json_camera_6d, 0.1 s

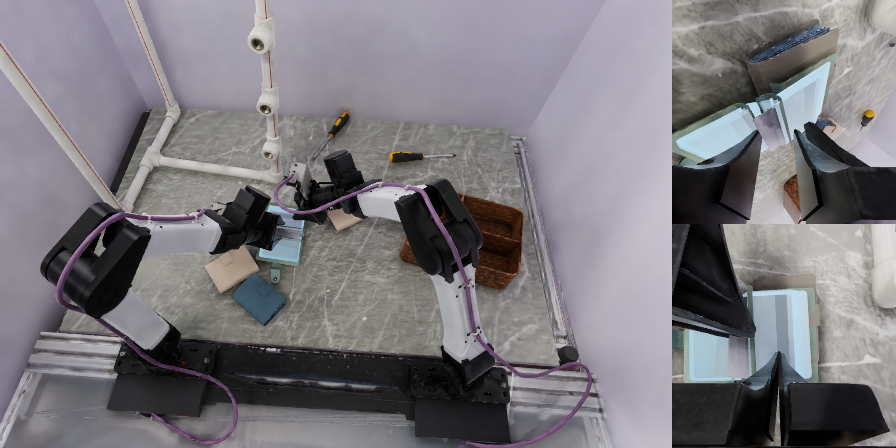R -100 -22 1019, -86 15 48, 14 -84 52, 0. L -144 14 1001, 13 -7 99, 25 -96 -10, 34. Camera 910, 2 -52 -85
{"right": {"position": [-0.100, -0.022, 1.019], "rotation": [-0.484, -0.521, -0.703, 0.142, -0.840, 0.524], "gripper": 0.000}, "left": {"position": [-0.144, 0.014, 1.001], "rotation": [-0.959, -0.262, 0.105, 0.252, -0.962, -0.101], "gripper": 0.034}}

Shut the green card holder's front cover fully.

{"right": {"position": [-0.100, -0.020, 1.018], "rotation": [-0.487, -0.523, -0.699, 0.139, -0.837, 0.529], "gripper": 0.000}, "left": {"position": [-0.141, 0.006, 1.006], "rotation": [-0.960, -0.253, 0.117, 0.240, -0.964, -0.114], "gripper": 0.034}}
